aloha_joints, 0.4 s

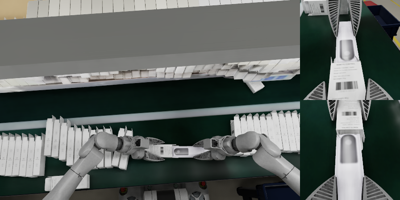R joints -88 -69 10 -134 13 -30 54, 273 -160 28, 7 54 -84, 99 -11 0, 44. L joints 56 53 24 -120 -9 17 -61, 289 7 23, -7 -76 -64, -100 9 1, 71. Camera 77 57 1313, 35 -1 -94, -7 -100 -2
[0.983, 0.924, 0.425, -2.092, -0.149, 0.301, -1.067, 0.59, -1.543, -1.202, 0.182, -2.345, 0.233, -0.517, 0.951, 0.37]

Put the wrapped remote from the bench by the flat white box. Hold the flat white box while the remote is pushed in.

[0.983, 0.924, 0.425, -2.092, -0.149, 0.301, -1.067, 0.58, -1.453, -1.177, 0.092, -2.369, 0.216, -0.568, 0.952, 0.32]
